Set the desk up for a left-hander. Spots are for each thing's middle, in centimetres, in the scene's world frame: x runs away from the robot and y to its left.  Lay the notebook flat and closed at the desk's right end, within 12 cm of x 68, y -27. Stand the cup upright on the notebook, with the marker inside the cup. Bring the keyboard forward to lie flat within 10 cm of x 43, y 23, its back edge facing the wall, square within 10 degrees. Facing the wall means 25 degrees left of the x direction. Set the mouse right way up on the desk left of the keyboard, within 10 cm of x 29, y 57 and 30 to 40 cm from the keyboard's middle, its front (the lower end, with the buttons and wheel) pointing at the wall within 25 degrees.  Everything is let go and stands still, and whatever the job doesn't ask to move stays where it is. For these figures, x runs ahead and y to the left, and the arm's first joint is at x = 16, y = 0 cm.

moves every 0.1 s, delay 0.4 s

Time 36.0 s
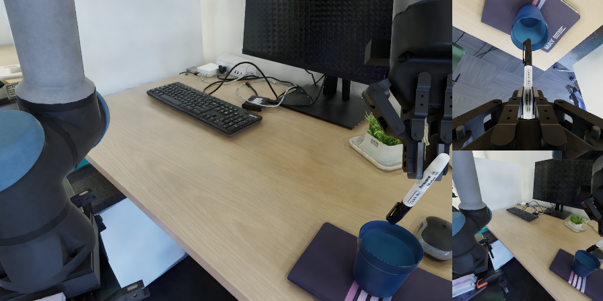C532 R550545313489580441598500482010

R499519500
R498519500
R498519500
R498519500
R499516500
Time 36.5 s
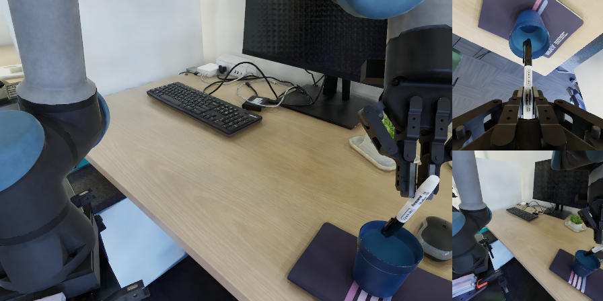C532 R550551314489580441598500482010

R499515500
R499516500
R498519500
R498519500
R498518500
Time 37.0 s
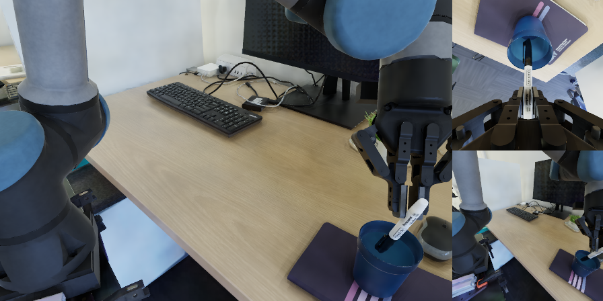C532 R550558313489580441598500481010

R499518500
R499515500
R498512500
R498508501
R498506500500500500526
